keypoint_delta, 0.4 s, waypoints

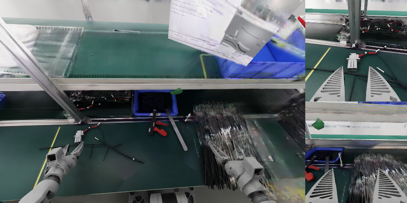R 413 626 193, -3 40 91, 100 -3 4, 119. L -422 754 201, -19 63 75, 97 0 24, 70. Camera 830, 5 81 59, 100 -6 0

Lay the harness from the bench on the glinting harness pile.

L493507500495502497504502499
